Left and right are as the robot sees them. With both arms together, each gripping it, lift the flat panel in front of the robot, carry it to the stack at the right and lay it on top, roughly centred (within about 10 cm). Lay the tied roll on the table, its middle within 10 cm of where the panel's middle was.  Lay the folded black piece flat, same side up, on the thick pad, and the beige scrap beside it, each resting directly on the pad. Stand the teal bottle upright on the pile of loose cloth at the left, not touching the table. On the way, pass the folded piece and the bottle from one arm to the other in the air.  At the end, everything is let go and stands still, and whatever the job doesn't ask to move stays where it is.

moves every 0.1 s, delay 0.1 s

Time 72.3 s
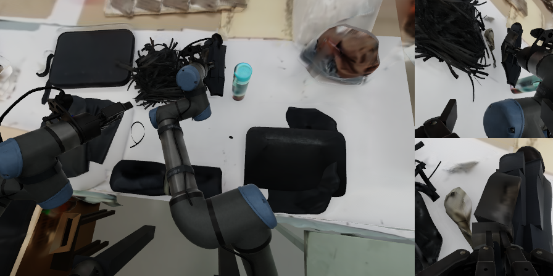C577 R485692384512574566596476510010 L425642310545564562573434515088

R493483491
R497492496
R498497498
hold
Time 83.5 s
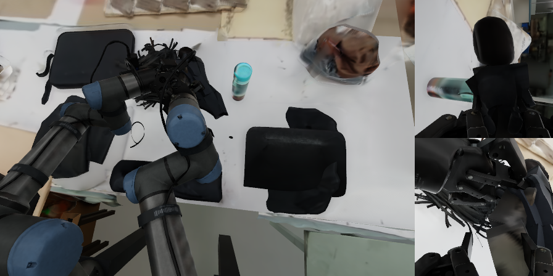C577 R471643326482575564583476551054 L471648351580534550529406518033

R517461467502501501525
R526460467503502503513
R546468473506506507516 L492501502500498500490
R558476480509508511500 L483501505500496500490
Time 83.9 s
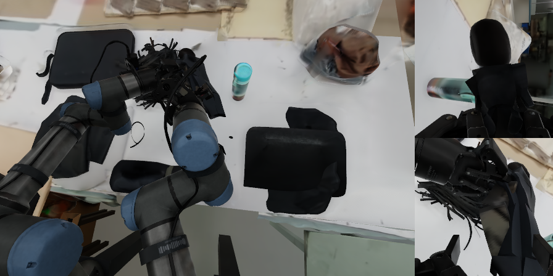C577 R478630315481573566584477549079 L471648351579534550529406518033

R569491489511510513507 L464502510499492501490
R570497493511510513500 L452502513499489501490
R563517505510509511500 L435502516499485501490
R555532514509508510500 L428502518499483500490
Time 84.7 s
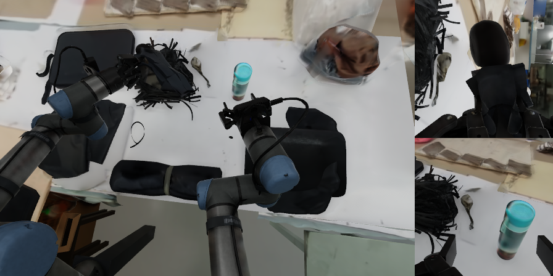C577 R518645320480552583596492528086 L429650362558537573522407529033

R527556532505504505500 L422506524498482501490
R526555531505504505500 L423508526499483500490
R523547526504504505500 L425512528499484500490
R519541523503503504500 L425516530499484500490
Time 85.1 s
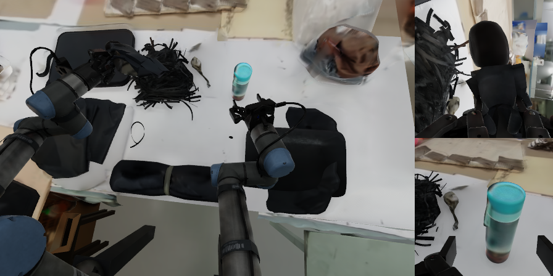C577 R527666331481546587597497522086 L400652370540538583515408535032

R513527516503502503500 L427519532498485501490
R509519512502501502500 L428520534499486501470
R504507505 L431523536499487501470
R502502503 L433525538499487500470
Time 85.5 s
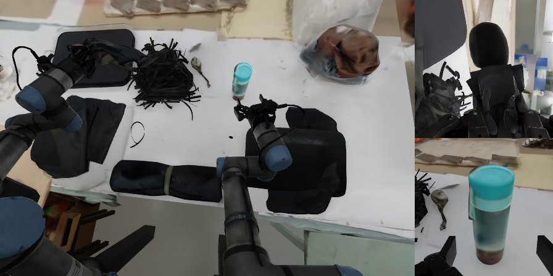C577 R532676337482543589598500520086 L374657382523540589509408539031

L435527539498488500490
R499498501 L436528540499488500490
L436529540499489500490
L436530540499489500490
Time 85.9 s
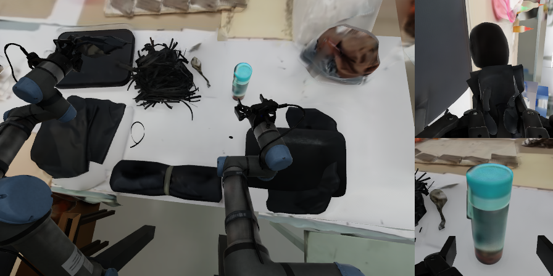C577 R533677337482543589598500520086 L350666396509541591503409541031

L435530540498489500490
L436530540499489500490
L439531537499490500490
L441532534499491500490
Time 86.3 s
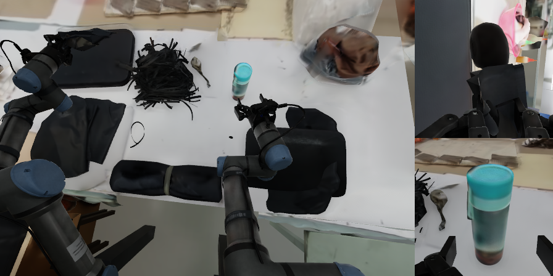C577 R532677337482543589598500520086 L326675410496542591498409542031

L451535523499494500490
L459537514499496500490
L467539505
L469538504
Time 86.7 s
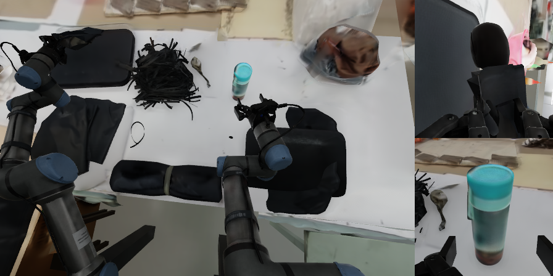C577 R532677337482543589598500520086 L308687418489542590495409542031

L479533491
L488527479
L498518468
L501508468
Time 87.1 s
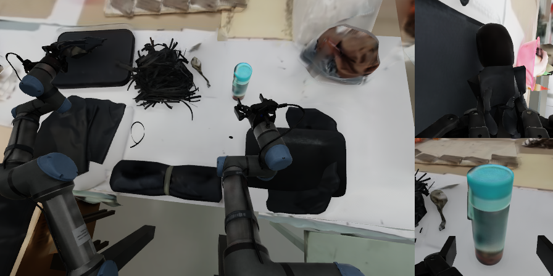C577 R532677337482543589598500520086 L301698414489543589494410543030

L504507468499500500490
L503508470498500500490
L502507475
L502506479498501500490
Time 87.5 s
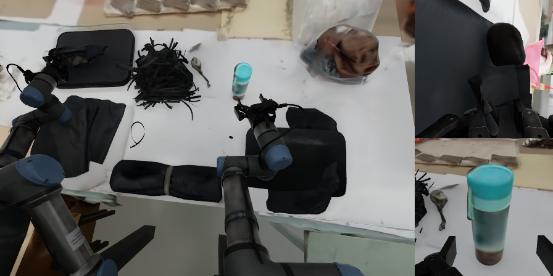C577 R532677337482543589598500520086 L302701403489545589494410544030

L502503488
L501500495
hold
hold
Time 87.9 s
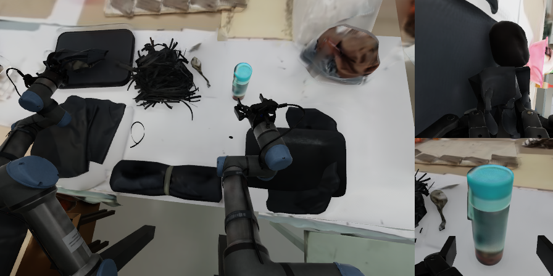C577 R532676337482543589598500520086 L302702398489546588495411546030

hold
hold
hold
hold
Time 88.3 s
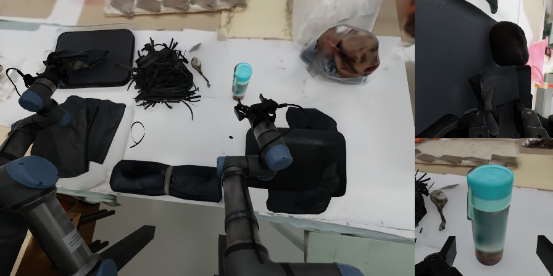C577 R532676337482543589598500520086 L302702398489546588495411545030

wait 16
L497502497
L493503493
L491504491
L491503491
L495496493500499500521
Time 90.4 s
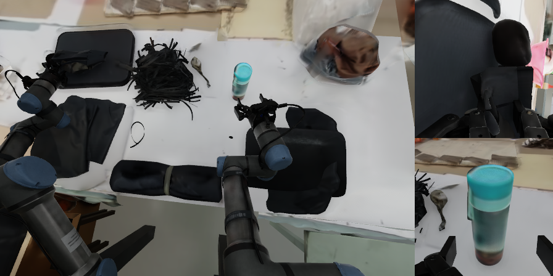C577 R532676337482543589598500520086 L300703396489546588495411545029

L498490494500499500522
L500485496500500500538
L501487496500500500530
L502492491500500500518
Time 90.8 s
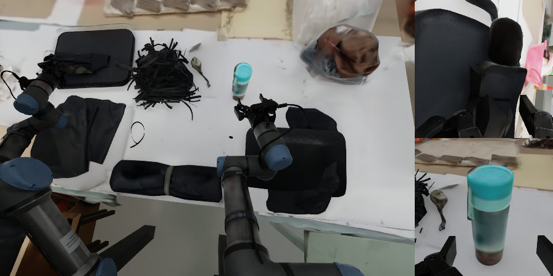C577 R532676337482543589598500520086 L299700394489546588494411545055

L502497485500500500505
L502500480
L502500478
L504498472
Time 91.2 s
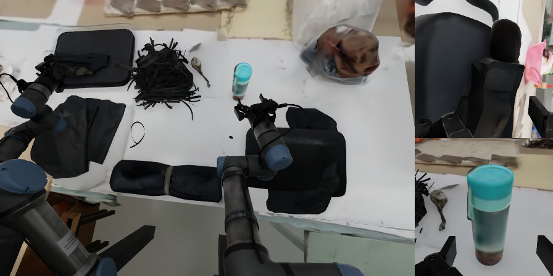C577 R532676337482543589598500520086 L300699389489546588494411546067

L505496466
L510477467
L515458472
L517447480
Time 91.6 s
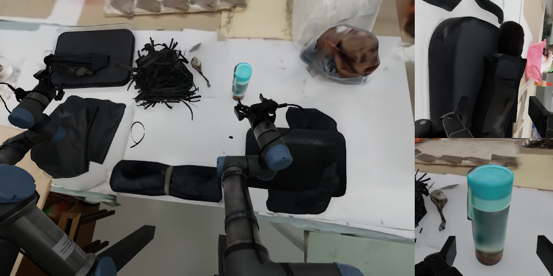C577 R532676337482543589598500520086 L303695378489546588494411546067

L516453483
L512466489
L509476491
L505489496
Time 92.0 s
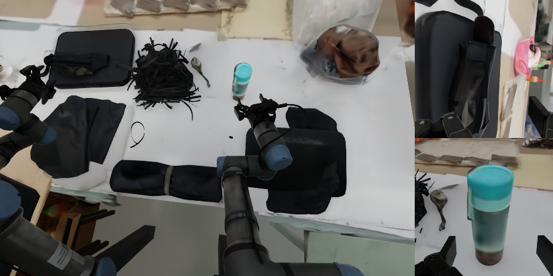C577 R532676337482543589598500520086 L308679372489546588495411545067

L502495498
hold
hold
L509498499499502502500
L517497498499504505500
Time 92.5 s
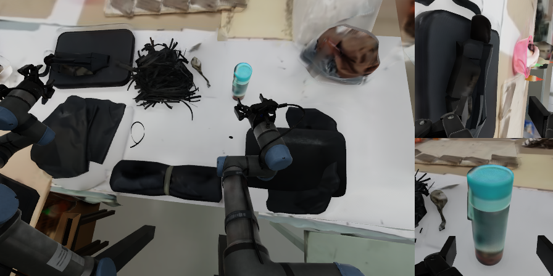C577 R532676337482543589598500520086 L308678371489546588495411546067

L534494495497508509500
L544493493496511513500
L562490490494515517500
L571489489494518520500
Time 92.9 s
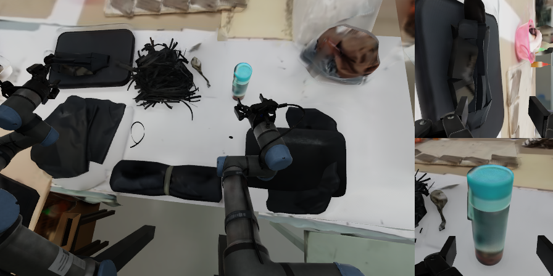C577 R532676337482543589598500520086 L321676370493548587511413549067

L580487488493520522500
L581486488493520523500
L582487487492520524500
L582487487493520523500
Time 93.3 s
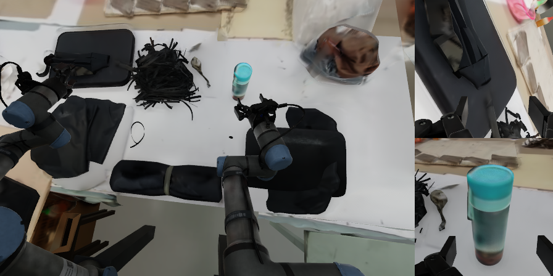C577 R532676337482543589598500520086 L349671366500555583546426549067

L582488487493520523500
L581489488493520522500
L581492490493519522500
L580494492494518520500
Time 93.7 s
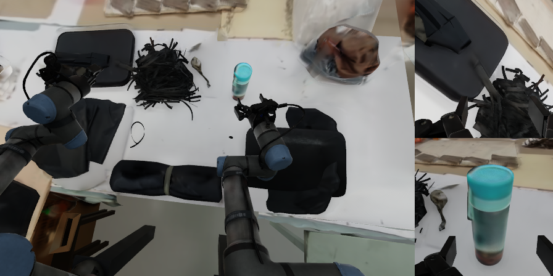C577 R532676337482543589598500520086 L379667361503563577576448540067

L580500494494516518500
L579504495495514516500
L578512498495512515500
L577516499496511513500
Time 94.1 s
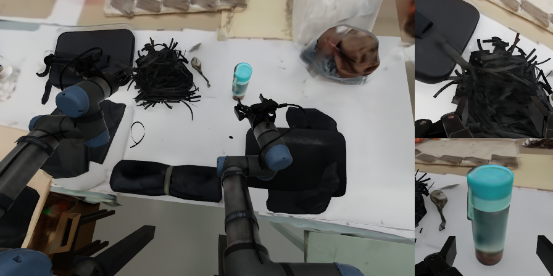C577 R532676337482543589598500520086 L408667360503569572592469526067

L575520501496510511500
L573523502496509510500
L571527505497507508500
L570530506498506507500
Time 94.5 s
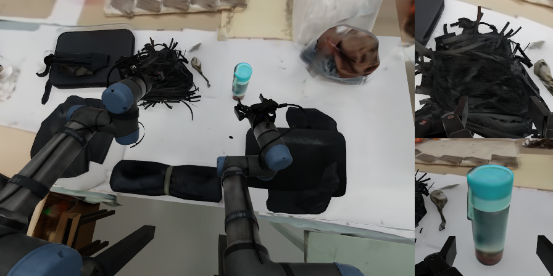C577 R532676337482543589598500520086 L435673360502573568597484515067

L570531506498505506500
L570531505498506507500
L569531506497505506500
L568531506498506506500
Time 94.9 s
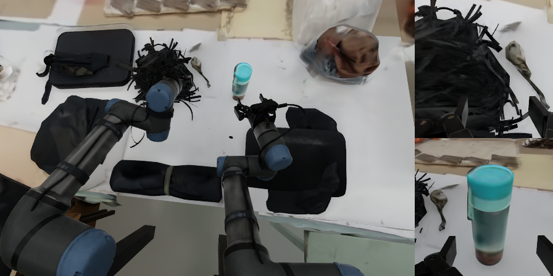C577 R532676337482543589598500520086 L461683363500575566599492508067

L559527505498504505500
L551524503498504505500
L534517502498502504500
L525513502499502502500
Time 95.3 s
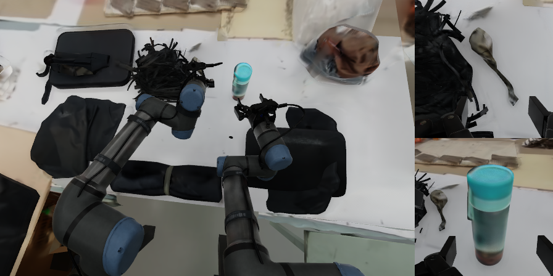C577 R532676337482543589598500520086 L481692365499576565600498503067

L511508501
L505505500
L501503499
L501503499
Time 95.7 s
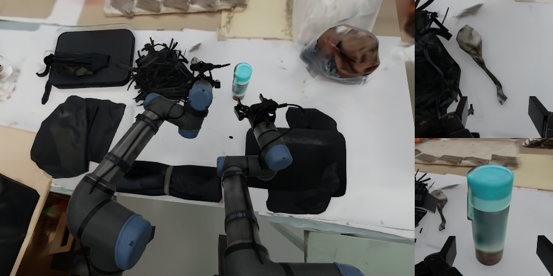C577 R532676337482543589598500520086 L486694365499577564600500502067

L501502499
L501503499
L500503500
L500502500
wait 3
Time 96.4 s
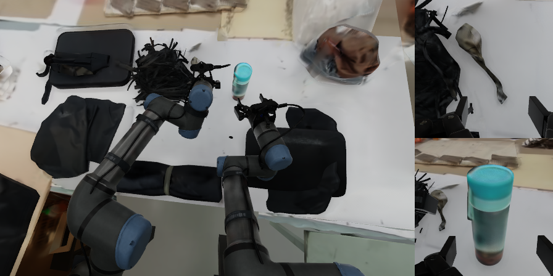C577 R532676337482543589598500520086 L486694365499577564600500502067

L500506504
L500513508502500501500
L501525516503499501500
L500532522505499500500
L501536525504499500500
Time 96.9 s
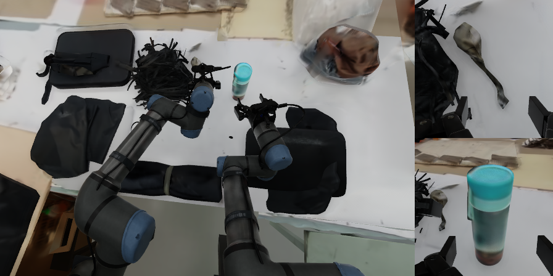C577 R532676337482543589598500520086 L486700369498575566600500502067

L499536524504499500500
L499529519
L498525514
L498517510
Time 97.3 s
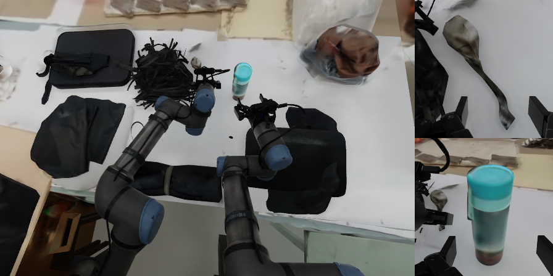C577 R532676337482543589598500520086 L487712376498572569600500503067

L498516508
L499509504500500500460
L499504502500500500460
L499500500500500500460
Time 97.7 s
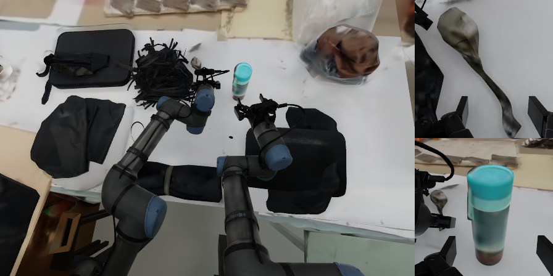C577 R532676337482543589598500520086 L486717379498572569600500503058

L499499501500500500460
L499499501500500500467
L499500500500500500475
L499500500500500500481
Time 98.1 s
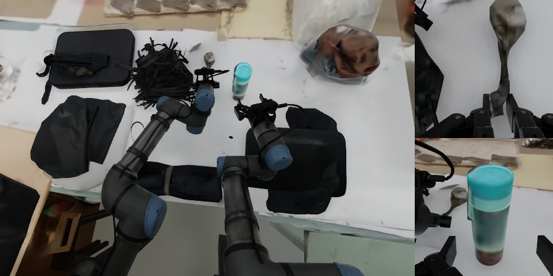C577 R532676337482543589598500520086 L486717379498572569600500503020

L500500500500500500481
L500500500500500500481
hold
hold
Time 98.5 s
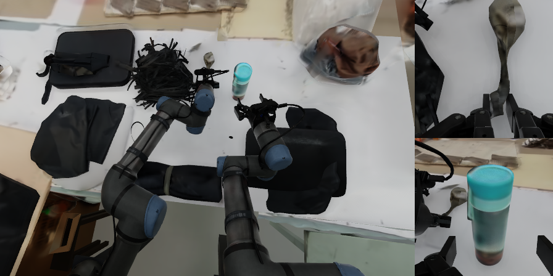C577 R532676337482543589598500520086 L486717379498572569600500503020

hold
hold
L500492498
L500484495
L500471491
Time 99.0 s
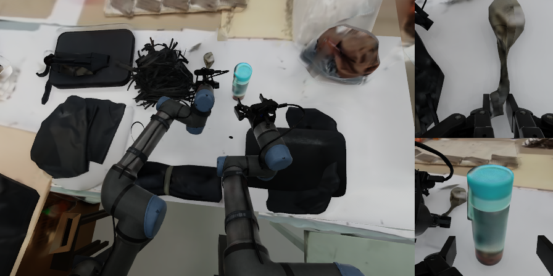C577 R532676337482543589598500520086 L486716378498572569600500503020

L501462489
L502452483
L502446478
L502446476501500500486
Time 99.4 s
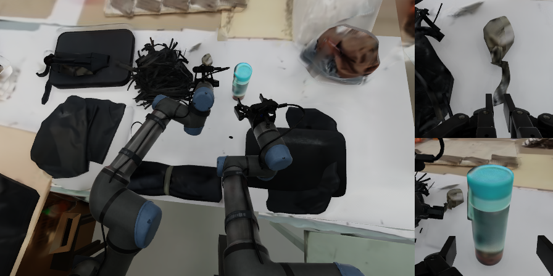C577 R532676337482543589598500520086 L486704373498573569600500503011

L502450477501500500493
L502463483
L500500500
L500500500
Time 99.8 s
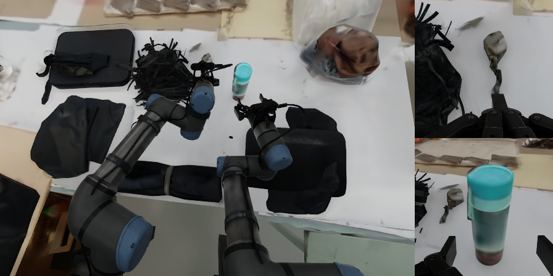C577 R532676337482543589598500520086 L487689366498572569600500503000

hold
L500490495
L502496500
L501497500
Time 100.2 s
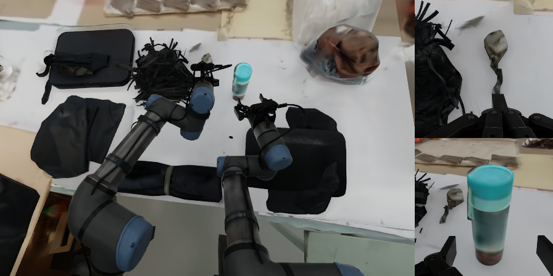C577 R532676337482543589598500520086 L486690366498572569600500503000

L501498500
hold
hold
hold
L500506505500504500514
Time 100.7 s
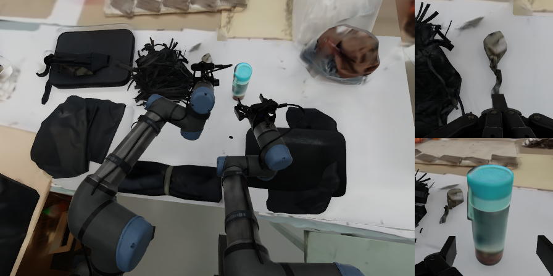C577 R532676337482543589598500520086 L486690366498572569600500503000

L501513510501507500510
L501529520503514500529
L501540525504517499517
L502545528504519499535
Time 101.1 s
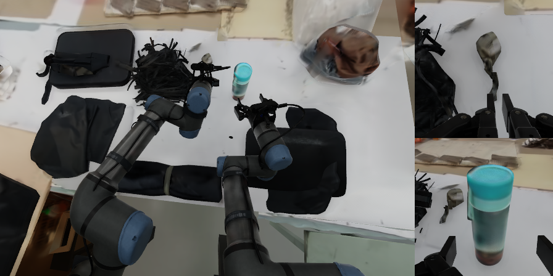C577 R532676337482543589598500520086 L487695371506570571600500492018

L502543527504517499522
L503535523502511500518
L502528519501506500507
L503521515
